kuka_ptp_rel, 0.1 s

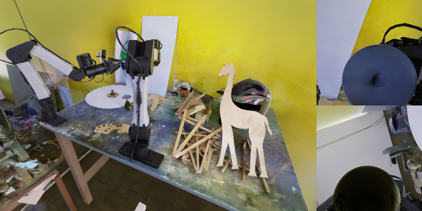R joints 18 103 85 -9 -62 83, 398 -21 285, 13 97 -22, -34 -17 -93, 41. L joints -40 82 37 52 -6 -31, 344 38 280, 82 -56 12, -53 -66 53, 86. Camera -400 -589 535, 78 38 -50, 44 -90 0

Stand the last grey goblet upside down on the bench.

R: GRIP(30.0)
L: PTP_REL {A1 0.01, A2 0.09, A3 -0.19, A4 0.37, A5 -0.06, A6 -0.12}
L: GRIP(84.5)
